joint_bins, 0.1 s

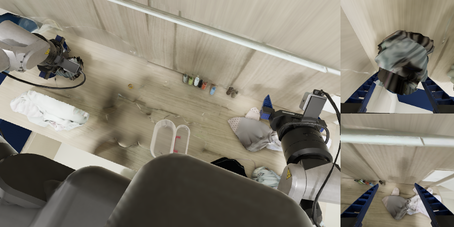R joints -5 -18 -3 -140 163 -82 97, 432 -222 256, 80 11 -59, 14 -99 -1, 102. L joints -37 82 -64 -69 -101 -40 -5, 366 588 71, 22 22 -95, -98 4 -21, 101. Camera 120 20 906, 24 9 -97, 36 -93 0

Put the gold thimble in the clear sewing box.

128 128 128 128 128 128 128 255 128 129 128 127 128 127 128 254
